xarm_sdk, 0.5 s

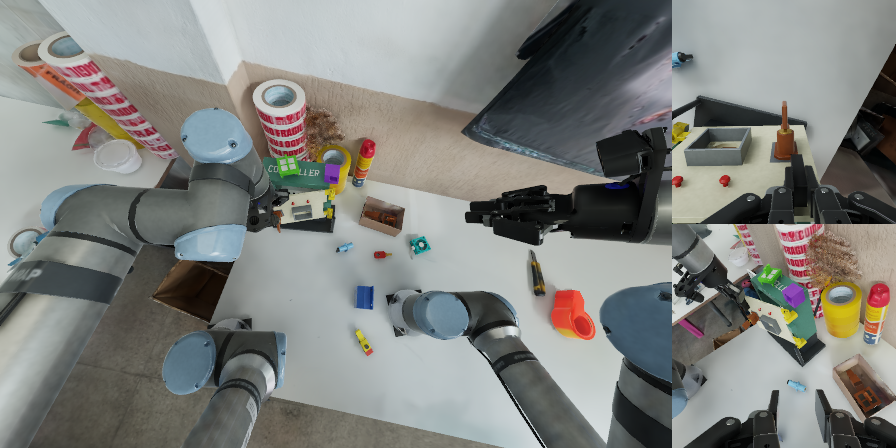R 183 -293 454, 41 58 -70, 61 -75 -26, 34. L 343 116 253, 18 1 -98, -5 100 0, 14. Camera 69 6 762, 37 -13 -92, -15 -99 7
right.set_servo_cartesian([182.8, -293.1, 453.6, -159.5, -41.3, 25.1])
right.set_gripper_position(325)
left.set_servo_cartesian([342.6, 115.9, 253.4, 179.7, 10.1, -177.4])
left.set_gripper_position(131)

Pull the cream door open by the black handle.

right.set_servo_cartesian([182.8, -293.1, 453.5, -159.6, -41.4, 25.2])
right.set_gripper_position(330)
left.set_servo_cartesian([302.1, 106.0, 253.4, 180.0, 10.1, -165.0])
left.set_gripper_position(3)
